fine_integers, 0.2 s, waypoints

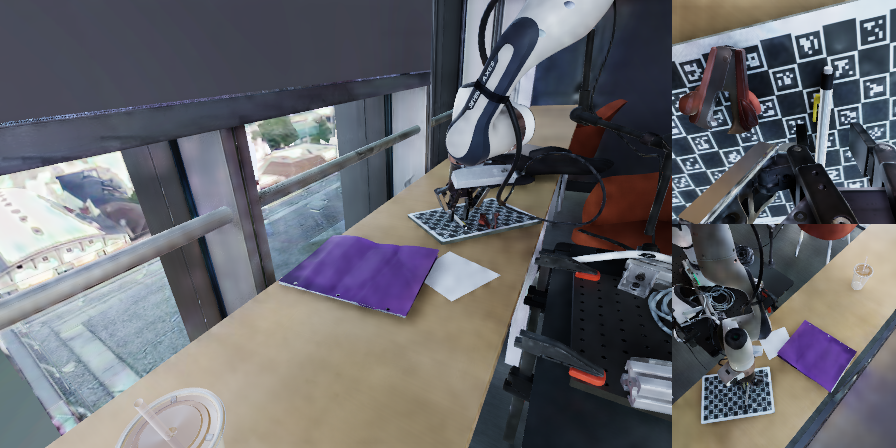R 578 -257 30, 11 -16 -98, 78 63 -2, 32. Camera 325 586 414, 58 -70 -42, -80 -60 -9
57800,-25745,2983,12764,26869,-1438,3235

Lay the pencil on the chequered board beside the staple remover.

57264,-25564,8996,12802,26961,-1473,3222
